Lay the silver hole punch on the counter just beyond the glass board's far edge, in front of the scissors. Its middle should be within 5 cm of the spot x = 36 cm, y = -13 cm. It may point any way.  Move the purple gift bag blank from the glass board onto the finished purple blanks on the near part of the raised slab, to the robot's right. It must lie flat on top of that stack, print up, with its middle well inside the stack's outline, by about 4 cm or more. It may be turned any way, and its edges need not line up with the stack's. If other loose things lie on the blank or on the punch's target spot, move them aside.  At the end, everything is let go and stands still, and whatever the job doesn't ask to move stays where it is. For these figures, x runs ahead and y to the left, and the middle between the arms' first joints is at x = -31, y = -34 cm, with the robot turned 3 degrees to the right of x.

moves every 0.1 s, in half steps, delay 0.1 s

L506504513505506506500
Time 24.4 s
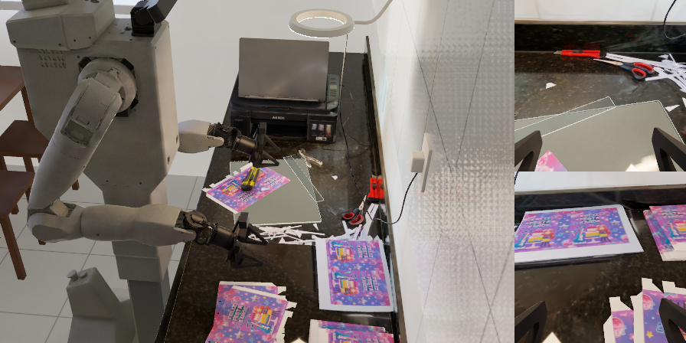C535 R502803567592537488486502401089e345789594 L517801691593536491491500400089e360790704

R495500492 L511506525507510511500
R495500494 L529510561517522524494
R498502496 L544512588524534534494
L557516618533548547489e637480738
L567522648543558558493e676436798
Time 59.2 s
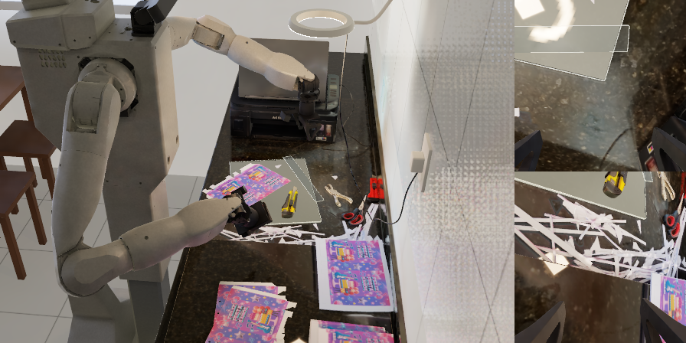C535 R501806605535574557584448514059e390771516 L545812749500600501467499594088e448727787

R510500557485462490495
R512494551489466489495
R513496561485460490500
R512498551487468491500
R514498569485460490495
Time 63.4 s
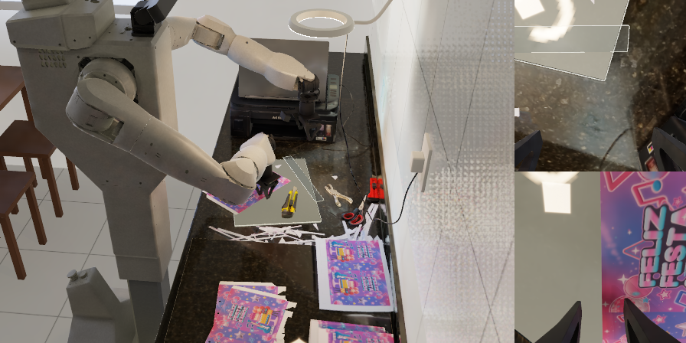C535 R503841685500600500429500570019e477757584 L545812749500600501467499594088e448727787

R496502502500500500480
R498502502500500500492
R498500502500500500492
R498500502500500500492
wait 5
R500488500
R500474500502502500492
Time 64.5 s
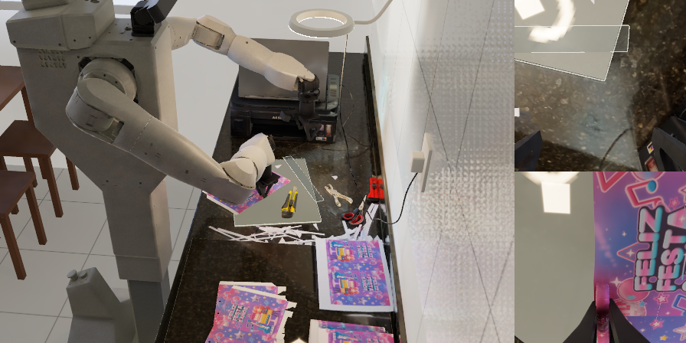C535 R503841686500600500429500570009e477756584 L545812749500600501467499594088e448727787

R506438497502506500492
R504408500504508502492
R524372497504512500492
R528356495504512500492
R522352496506512501492
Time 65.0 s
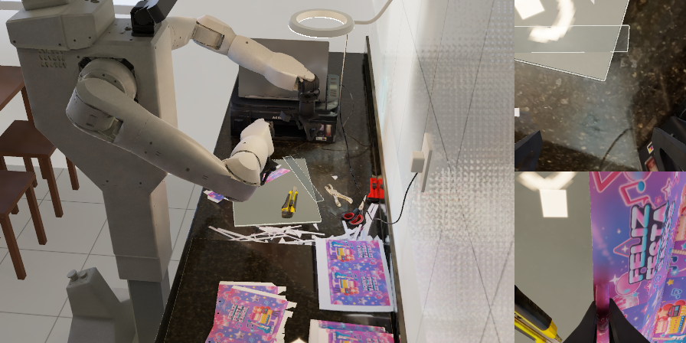C535 R501820686496600502434496575009e482749580 L545812749500600501467499594088e448727787

R520354496506512499492
R519356490504512500492
R519356486504512500492
R523368467504516500492
R528384447504518500492
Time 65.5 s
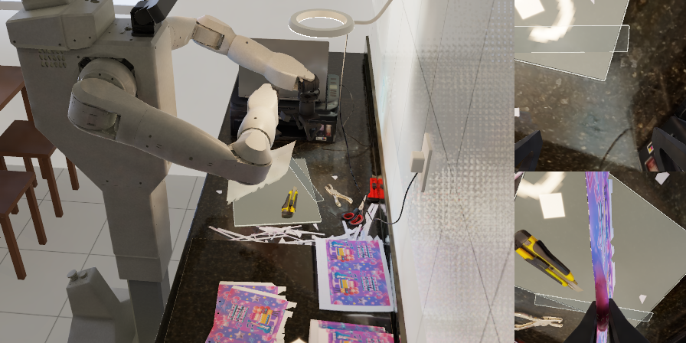C535 R503786685494600507443491582009e489731572 L545812749500600501467499594088e448727787

R534416412502534500492e504424409
R538436391500552498492e492434390
R542462367498558498492
R542478356500554498492
R538494349500554500492
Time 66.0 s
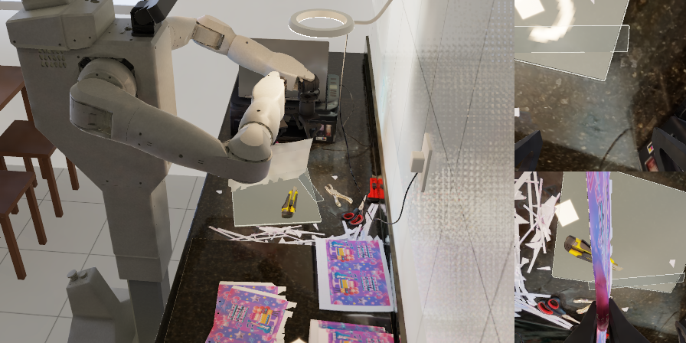C535 R511771662498599510476490597009e487719551 L545812749500600501467499594088e448727787

R537498341500556500492e435484366
R536500335500560500492e427484367
R539498329500562500492e417484370
R541496322500564500492e409484373
R540496316500566500492e404484380
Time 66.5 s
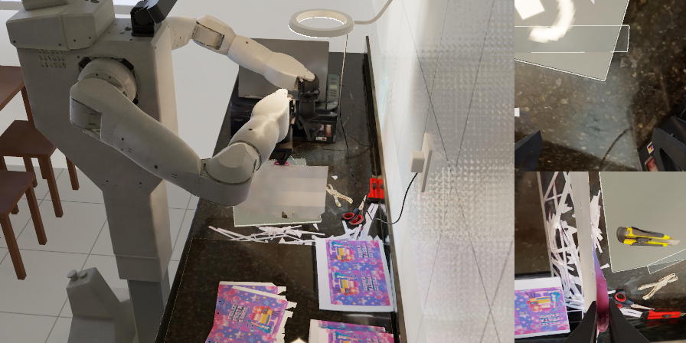C535 R517772631501600509515490598008e474717527 L545812749500600501467499594088e448727787

R542494314500566500492e401484386
R540496313500568500492e398486395
R540498313500566500492e399486407
R538498317500566500492e402488418
R537496323500564500492e410488430
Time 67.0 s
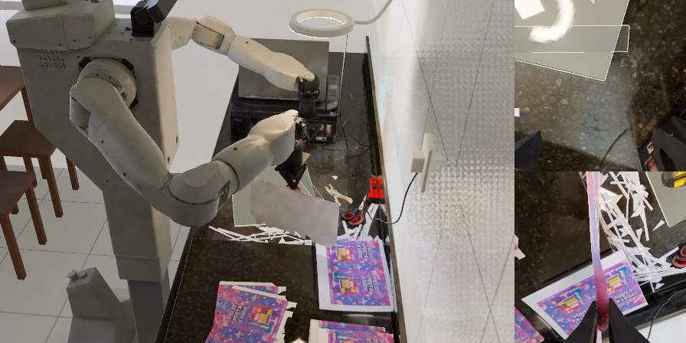C535 R525771597506599508557490582008e456714507 L545812749500600501467499594088e448727787

R536498331498560500492
R531498346500554500492
R530498356500552500492
R531496360500552500492
R531496358500552500492
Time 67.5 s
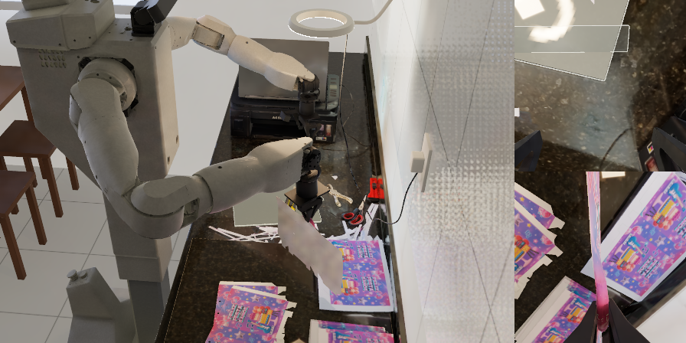C535 R534771560508600504588491547008e440712496 L545812749500600501467499594089e448727787

R516502373500550498492
R502510389500546498492e454506481
R479522416500532500492e450510481
R460534434500518502492
R434550451500508502492
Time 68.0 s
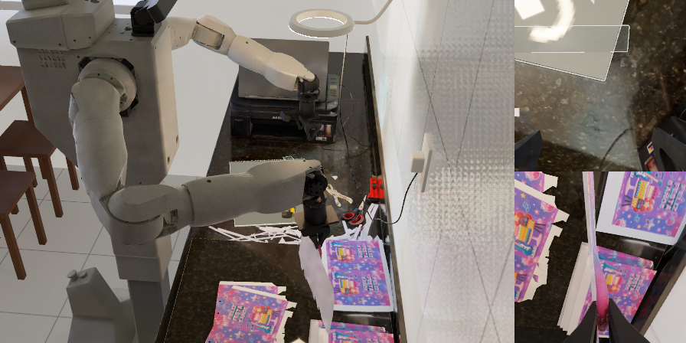C535 R534773536511599502598489516008e428712491 L545812749500600501467499594089e448727787

R415556459
R402560471
R401560475
R403558479
R403558479
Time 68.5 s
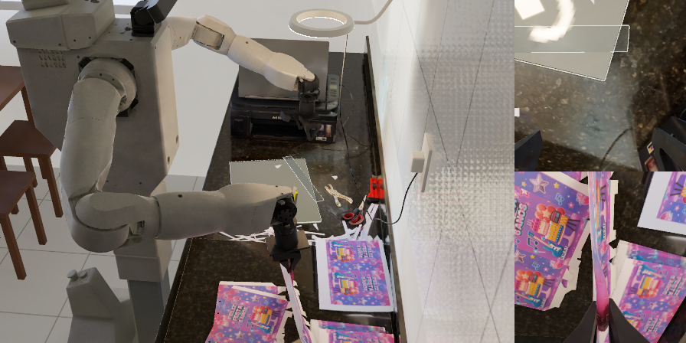C535 R514788530511599502598488516008e411711486 L545812749500600501467499594089e448727787

R403562479
R405564480
R407564480
R409564480
R411562480
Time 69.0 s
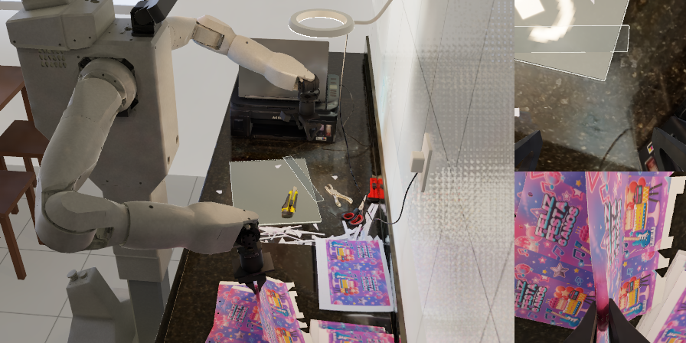C535 R492804527511599503598488515008e395708484 L545812749500600501467499594089e448727787

R413562481
R426554484
R434548487
R455532491
R469520493
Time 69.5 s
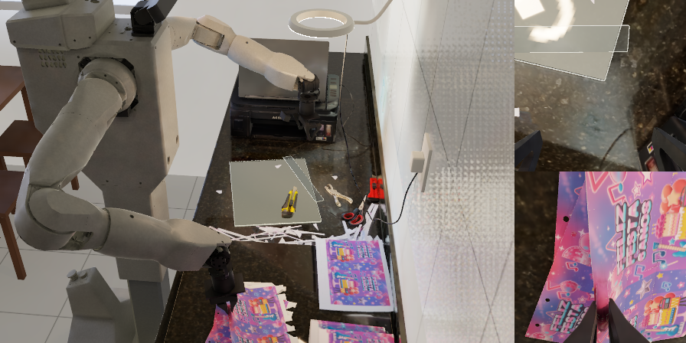C535 R475817524510599502598490514008e387706484 L545812749500600501467499594089e448727787

R487506495
hold
R502496498
R502496500
R502496500
R504498500
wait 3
R494512499
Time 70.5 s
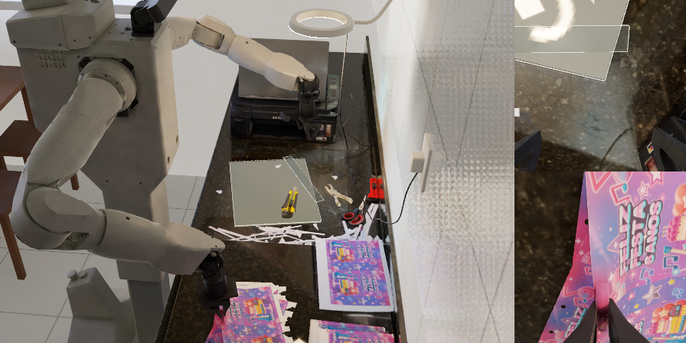C535 R473819523510600502598490514008e385705484 L545812749500600501467499594089e448727787

R488524497
R477540496
R467554496
R468550498
R478536502
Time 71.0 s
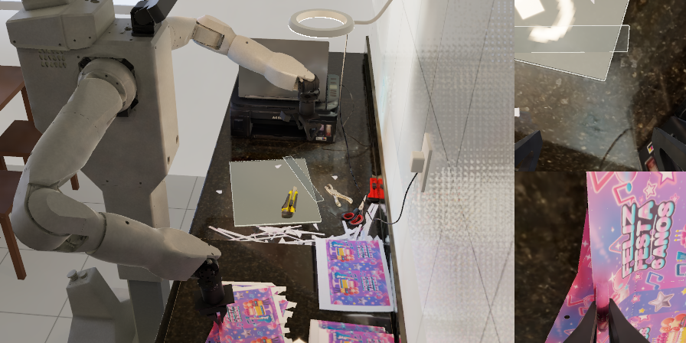C535 R469826522511599502598489514008e385706484 L545812749500600501467499594089e448727787

R490518503
R496508500
R498504500
R498504500
R498504502
R496504502
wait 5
R500500500500500500521
R500500500500500500521
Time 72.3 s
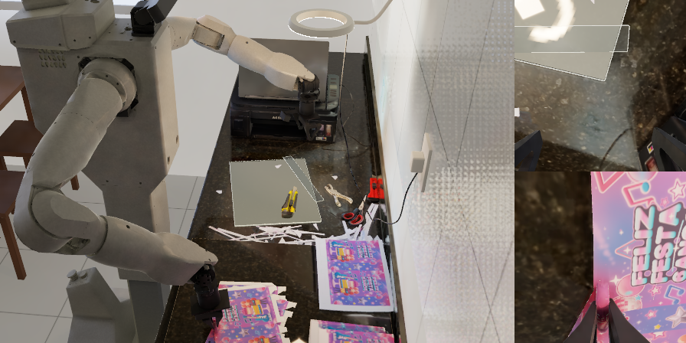C535 R468828523510599502598490515010e385707484 L545812749500600501467499594089e448727787

R500500500500500500518
hold
hold
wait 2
R498488498500500500509
R496476498500500500509
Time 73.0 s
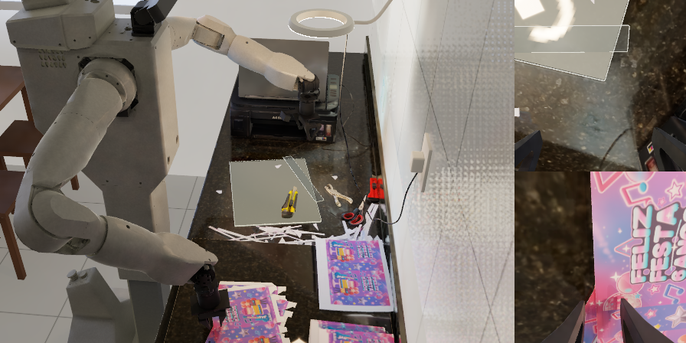C535 R468828523510599502598490515031e383705484 L545812749500600501467499594089e448727787

R487446495500500496525
R477418490501500492521
R466396486502502480531
R457390479503502470521
R456400483503502472523e402388523
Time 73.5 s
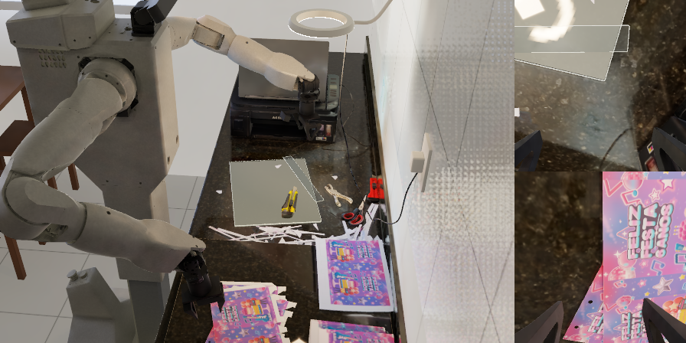C535 R463812522520598504597479515072e372695485 L545812749500600501467499594089e448727787

R454406487503502473513e415386528
R457428491502502480512e434404525
R453450497503500490506e448424524
R465478490
R489494493
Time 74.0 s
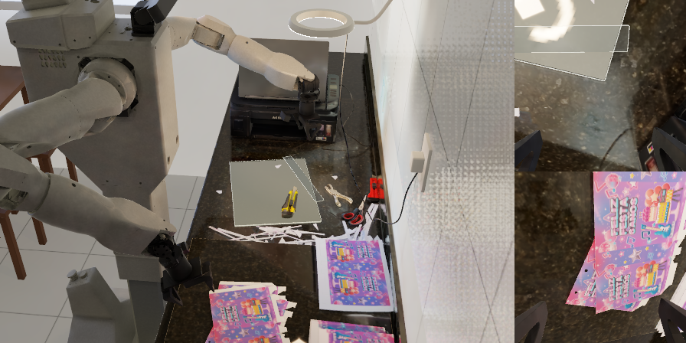C535 R456799520533594505593466515088e359680489 L545812749500600501467499594089e448727787

hold
hold
hold
hold
hold
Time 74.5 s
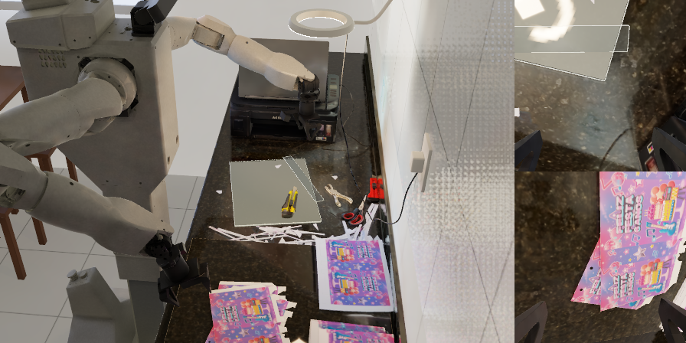C535 R456799520533594505593466515088e358679489 L545812749500600501467499594089e448727787

hold
hold
hold
hold
hold
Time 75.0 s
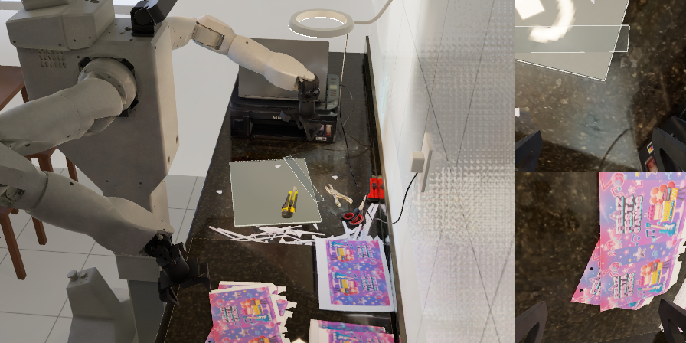C535 R456799521533594505593466514088e358679489 L545812749500600501467499594089e448727787

hold
hold
hold
hold
hold
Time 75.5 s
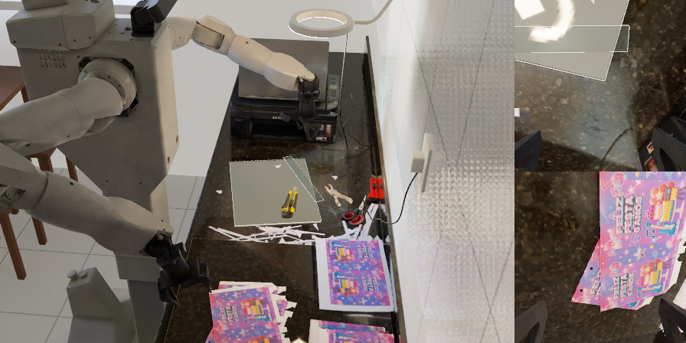C535 R456799521533594505593466514088e358679489 L545812749500600501467499594089e448727787

done
